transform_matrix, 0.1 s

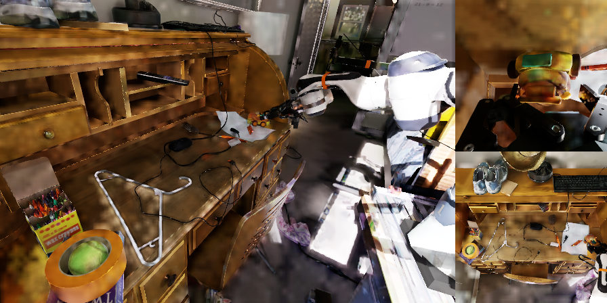R 540 -680 46, 88 -2 -48, 3 100 1, 84. Camera 369 458 445, 25 -84 -48, -94 -32 7
matrix: -0.479 0.033 0.877 0.540 0.028 0.999 -0.022 -0.680 -0.877 0.014 -0.480 0.046; gripper: 0.084

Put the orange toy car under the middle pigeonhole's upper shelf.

matrix: -0.474 0.033 0.880 0.540 0.019 0.999 -0.027 -0.687 -0.880 0.004 -0.475 0.043; gripper: 0.083
